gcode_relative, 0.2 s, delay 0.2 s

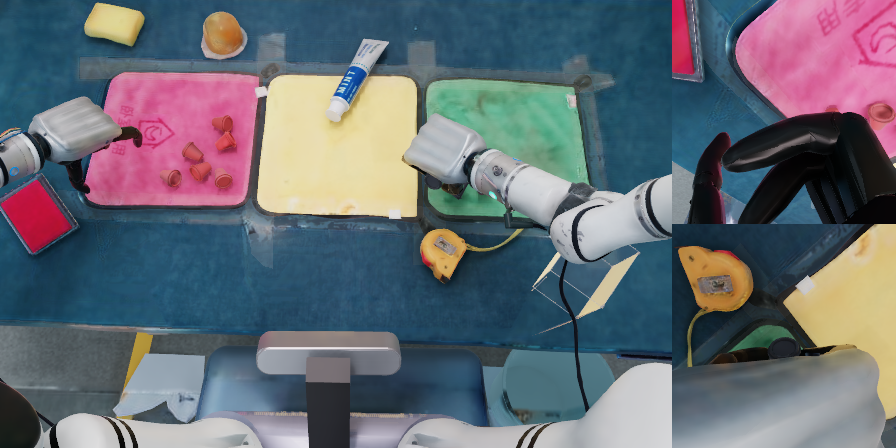R 430 -150 85, -1 1 -100, 66 75 0, 28, tips -9 95 123, -22 119 148, -26 80 93, -40 82 78, -56 82 70. L 440 361 97, -13 -16 -98, 77 -64 0, 94, tips 17 73 142, 29 156 145, 28 79 83, 42 83 73, 66 79 80. Camera -3 -16 874, 41 2 -91, 2 -100 -2

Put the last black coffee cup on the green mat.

T1 G91 G1 X11.0 Y-44.4 Z-13.3 A-0.3 B-0.4 C-2.9 S12.6
T2 G91 G1 X0.0 Y0.0 Z0.0 A0.0 B0.0 C0.0 S101.0
